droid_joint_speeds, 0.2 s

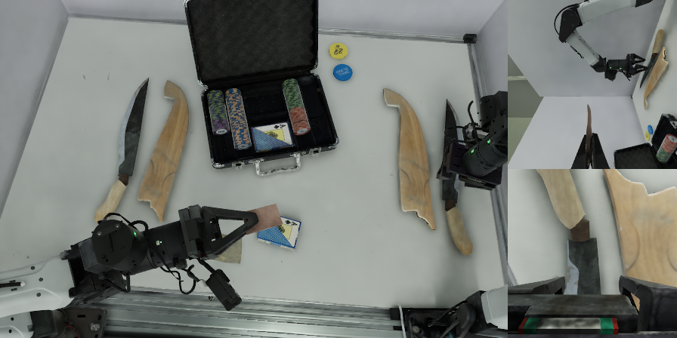R joints -7 102 65 -52 -1 10, 310 -436 50, 2 1 -100, 30 95 2, 58. L joints -66 74 33 47 8 92, 145 14 293, 27 -96 9, 9 -7 -99, 4. Camera -5 7 851, 38 0 -92, 1 -100 0

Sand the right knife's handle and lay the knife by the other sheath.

[0.00, 0.01, 0.00, 0.01, 0.01, 0.00, 0.38, 0.00, 0.00, 0.00, 0.00, 0.00, 0.00, 1.00]
